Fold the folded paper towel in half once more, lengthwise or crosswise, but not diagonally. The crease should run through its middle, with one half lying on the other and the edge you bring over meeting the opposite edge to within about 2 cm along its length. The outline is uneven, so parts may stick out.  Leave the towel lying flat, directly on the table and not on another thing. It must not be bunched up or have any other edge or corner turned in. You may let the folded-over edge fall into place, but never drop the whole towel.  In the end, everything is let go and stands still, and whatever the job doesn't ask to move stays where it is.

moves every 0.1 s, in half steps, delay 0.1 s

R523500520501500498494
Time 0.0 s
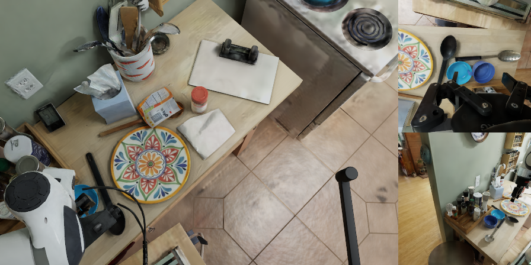C573 R421722256486598488429482432088e471635153

R545500539501502498494
R568500558502502497495
R560498556
R565498561502502497495
R568500567502502497495
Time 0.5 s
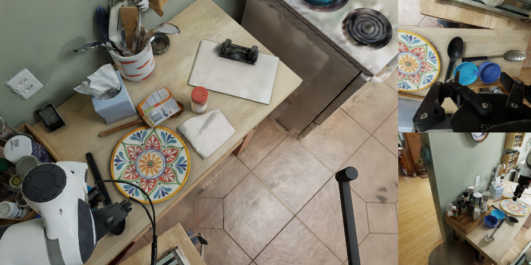C573 R428723262486598489427482434081e470633156

R579500576503502495495
R565500561
R568502563501500494495
R571502567503500495495
R580502574503500495500
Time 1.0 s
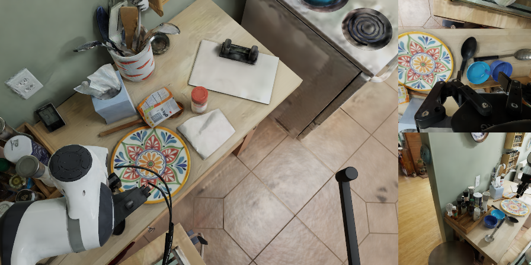C573 R439723272487599490426484435071e467629163

R566502562
R568502563501500494494
R573504566501500494494
R583506573502500492495
R569504561501500494500
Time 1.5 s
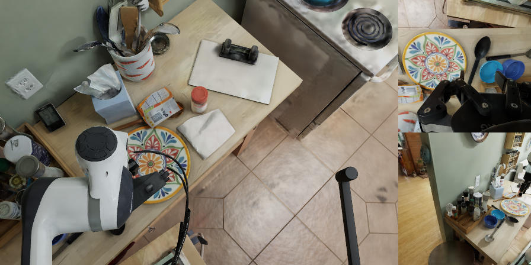C573 R450724281488599492424485436065e464626171

R571506562501500494495
R573506566501500494495
R581508572504500493500
R566506559
R566506562501500494494
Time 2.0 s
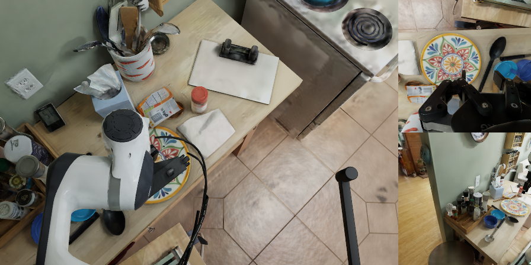C573 R462726291490599493423488437060e461623181

R566508566502500497494
R573508575502502497500
R556508563
R557510566501500498495
R559512571501500498495
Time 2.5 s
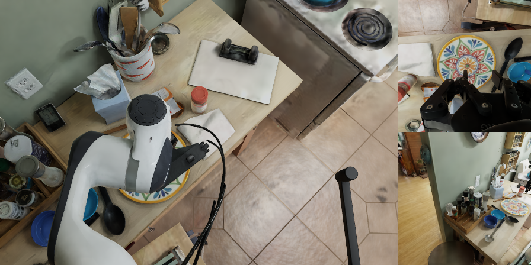C573 R472728299492599494422490438053e458622191

R568512579504502497500
R555510565
R560512565502500497495
R562514569502500497495
R572516576502500497495
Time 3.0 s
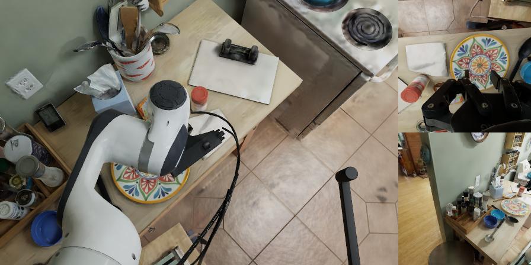C573 R483730309493600495421491439043e452623205

R560514565
R564518565500502496500
R570522568
R577524575502502497500
R566518559
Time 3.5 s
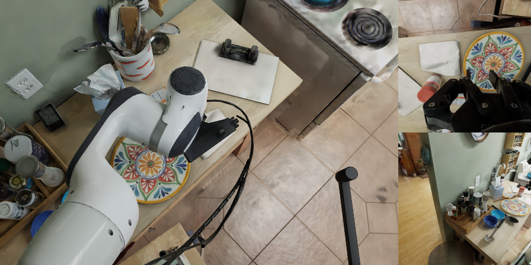C573 R492734318494600496420493441043e448626218

R565522561500500496500
R564524565502500497500
R569528573
R557522559
R557528559501500498500
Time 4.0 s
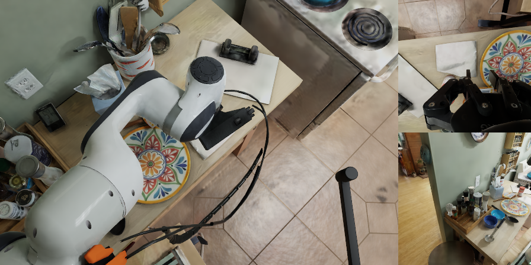C573 R505739328497600498419496442043e446634233

R557532561
R562536569500502500500
R550530558
R553538557500500500500
R551544560502500501500
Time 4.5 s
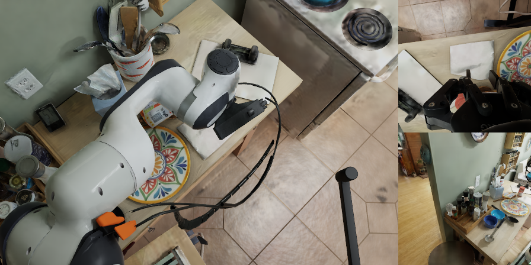C573 R514745335499600498418498443043e447642244

R554546564
R547538556
R540538547502500501500
R531536542
R524532539
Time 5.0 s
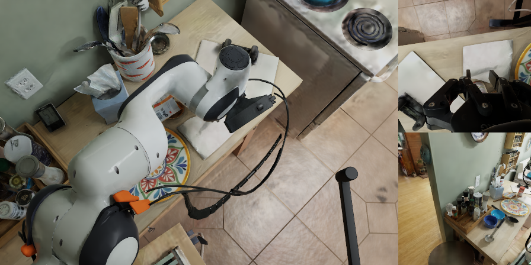C573 R522753342500600498417499444043e451651253

R521528537
R521522532503500502500
R518518530
R515514527
R512512527505500503500
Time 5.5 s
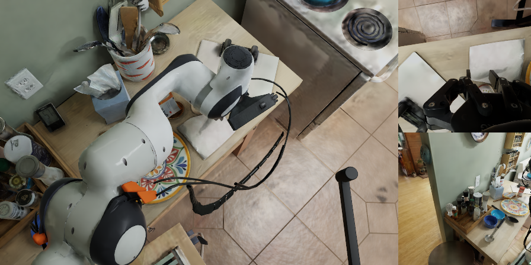C573 R525759345501600497417500445043e454657257

R513512526505500503500
R513512526505500503500
R511508525505500503500
R510504524505500503500
R506500522505500503500
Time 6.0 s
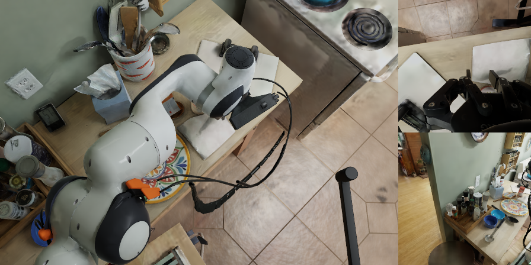C573 R527761347501600497416500445043e455659258

R505498519505500503500
R504498518505500503500
R504498518505500503500
R504498514
R504500509
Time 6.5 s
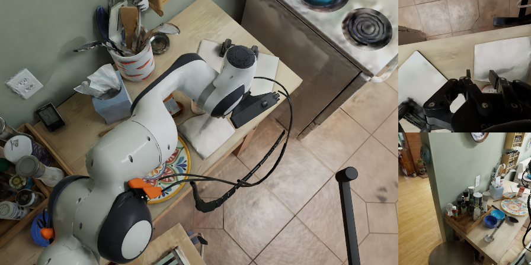C573 R527761348501600499416500445043e456659258

R503500504
hold
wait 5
R493524496
R487550495500498500500
R488574493
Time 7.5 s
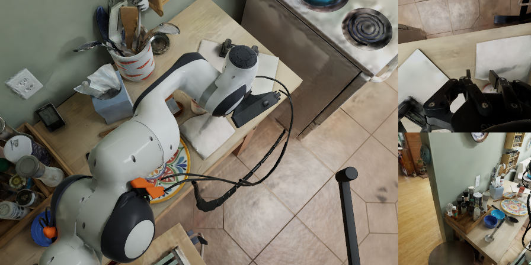C573 R527762349500600500417500445043e456661259

R490588492
R496576491
R499558493
R501534494
R502518497
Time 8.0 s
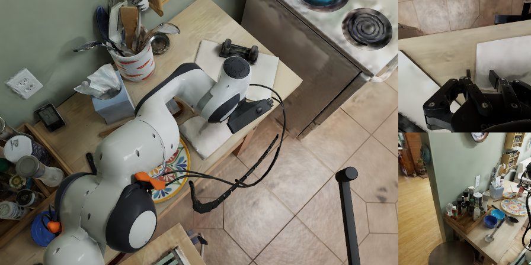C573 R525776349500600499417499444043e456665262

R502506497
hold
R500500496502500501460
R499500497502500501460
R499500497502500501460
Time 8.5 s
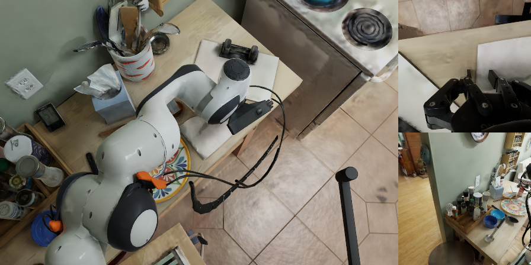C573 R525777349500600499417499444031e457666262

R499500497502500501468
R497500496500500500478
R497500496500500500487
R497498496500500500492
R497498496500500500492
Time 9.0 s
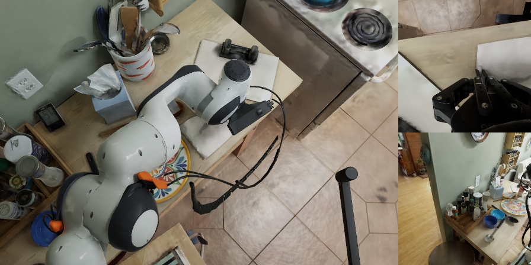C573 R526777349500600500417500444008e457666262

R497496496500500500492
R497496496
R497496496
R497496496
R497498498
R495474497506500485492
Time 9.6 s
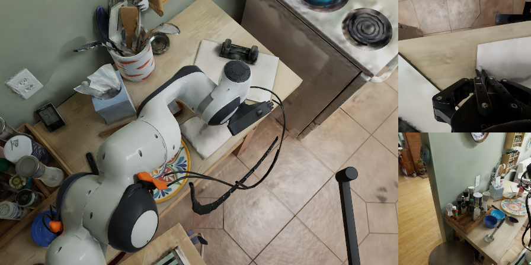C573 R525777348500600500417500444008e455664261

R493450496510500469492
R478430486514502458492
R464418473515504451492
R449422460516508450492
R441428449516510450492
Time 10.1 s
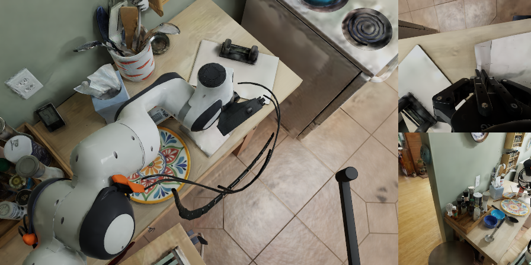C573 R522767350523597511421525445008e443657257

R449448451516510459492
R461464458513508468492
R481476469510506478492
R496476477508506482492
R503474486507506483492
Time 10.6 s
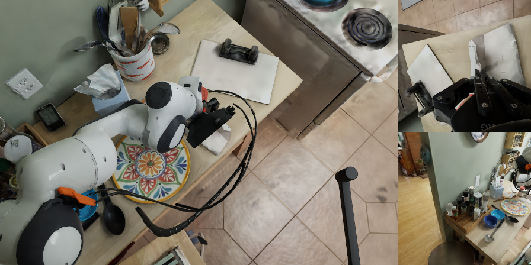C573 R513762343541590517426543449008e427650250

R502472492509506484492
R497472496509506484492
R500474500508506486492
R504476505504504489492
R511478509503504490492
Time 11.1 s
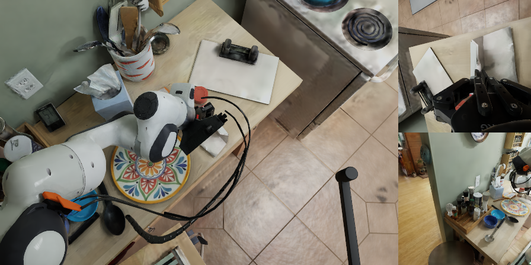C573 R510761340547586519428550452008e422649247

R517478511502504492492
R517478514504504493492
R517480514504504493492
R513482514502502492492
R507488513
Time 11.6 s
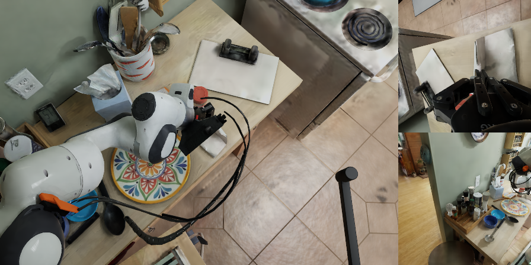C573 R511759340548585520428551453008e421649247

R505494512
R502500508
R504502505
R503502502
hold
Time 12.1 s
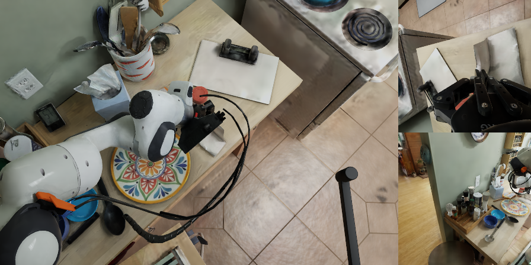C573 R512758341551584520430554453008e420650247

hold
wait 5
R490500490506496494492
R483498481513490484492
R477500476520486477492
R474508469519486474492
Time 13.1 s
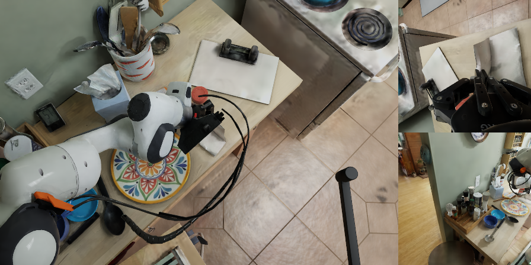C573 R511758341554580525434559453008e417651247

R476510469516488475492
R488506477512492482492
R495502481511494483492
R497498485513494484492
R495498484514492483492
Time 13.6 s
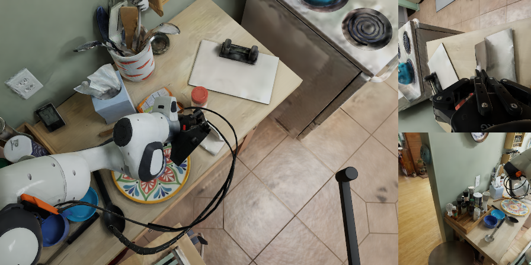C573 R507760339559573533443568454008e410654246

R492502482515492481492
R492502482511494483492
R495500484509496489492
R499496490507498492492
R502492492507500495492
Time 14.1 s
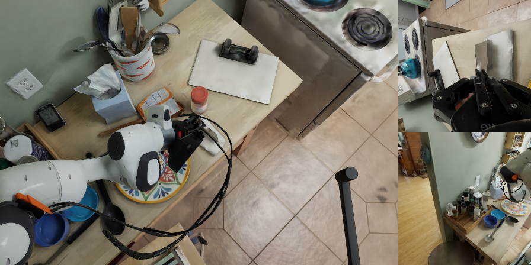C573 R506761337563567539450574455008e406658246

R504492493506500497492
R502492492506500497492
R502494492
R498498495
hold
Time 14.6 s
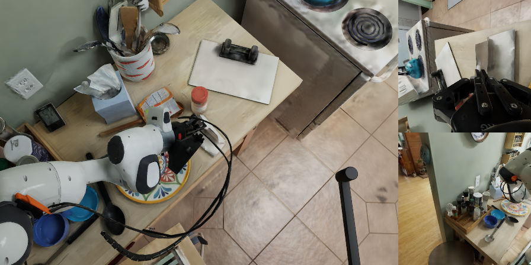C573 R506760336564565541450576457008e405659246

hold
hold
hold
hold
hold
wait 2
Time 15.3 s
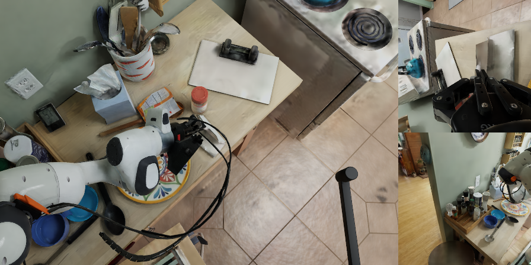C573 R506760336564565541451576457008e404659246

hold
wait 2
R488510489508500490492
R475522479512500482492
R468538471518502476492
R465550469522504473492
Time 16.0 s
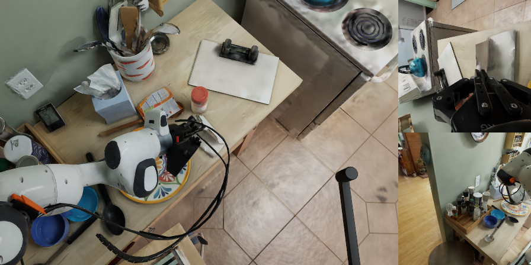C573 R505761335566561543454579459008e401663245

R478542478519504478492
R492526489513502484492
R504512497509502491514
R508502502506502497514
R505500503506502501514
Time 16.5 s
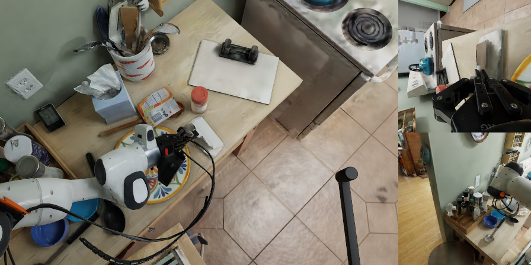C573 R500766331573550546463586465012e388679243

R502500505505502503506
R502502505
R501502503
R501502503
R501504503
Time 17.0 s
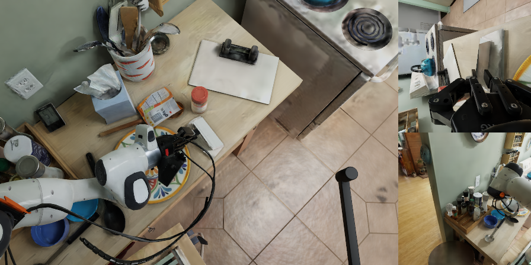C573 R501766331573550547462587468022e388679244

R501504503
R499504502
R499504502
R484492491
R470478484
R461446476
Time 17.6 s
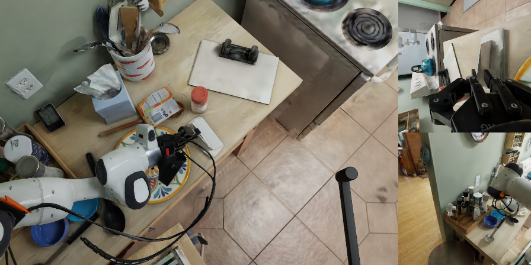C573 R500766332573549547462587468022e387679242

R455416466
R458392461
R464380457494504506500
R474416460492504507500
R485458464491502509500
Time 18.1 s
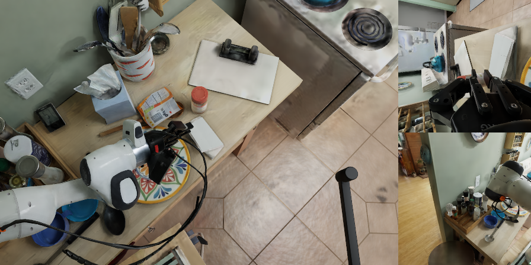C573 R494746331574545549465589471022e382674232

R492494468491502509500
R498508474492502507500
R498506478491500504500
R496506482491500504500
R494504485493500505500
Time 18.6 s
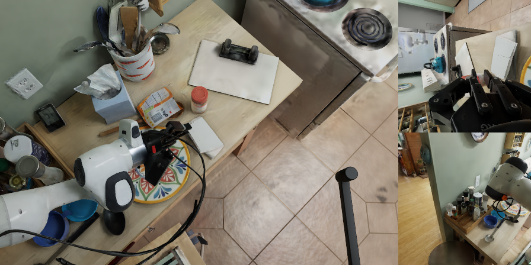C573 R494745328574547547464588469022e381669228

R494502490495500504500
R494500494
R497500498
R498500499
hold
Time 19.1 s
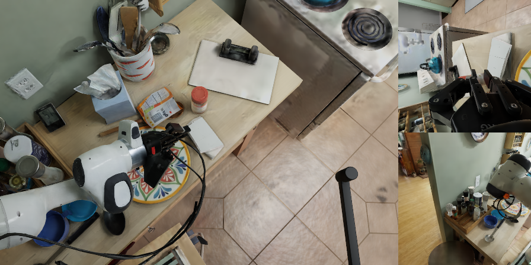C573 R493745327573550546462586467022e382666227

hold
hold
hold
hold
hold
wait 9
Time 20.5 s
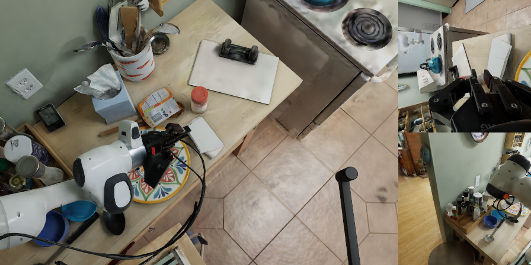C573 R494745327573550546462586466022e382667227

hold
hold
hold
hold
hold
hold
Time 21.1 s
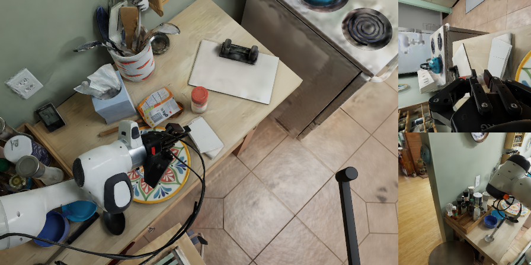C573 R493745327573550546462586467022e382667227

hold
hold
hold
hold
hold
